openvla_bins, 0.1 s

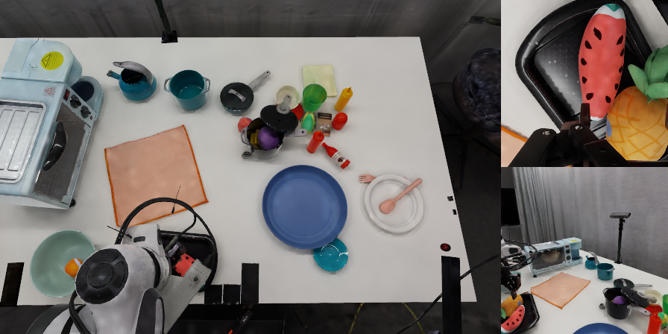R -198 252 712, 0 32 95, -60 76 -25, 64. Camera 882, 0 -32 -95

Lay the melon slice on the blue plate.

129 128 130 128 128 128 183
